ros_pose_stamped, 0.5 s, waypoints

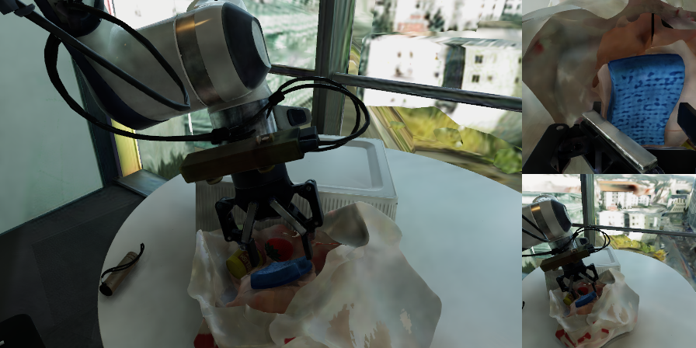R 479 33 130, -1 -41 -91, -57 75 -33, 72. Camera 198 -225 466, 60 65 -47, 73 -68 0
pose: {position: {x: 0.4785, y: 0.0332, z: 0.1299}, orientation: {x: 0.293, y: -0.933, z: 0.197, w: 0.069}}
gripper: {position: 0.0718}

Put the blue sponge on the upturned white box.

pose: {position: {x: 0.4782, y: 0.0266, z: 0.1067}, orientation: {x: 0.292, y: -0.936, z: 0.190, w: 0.059}}
gripper: {position: 0.0353}
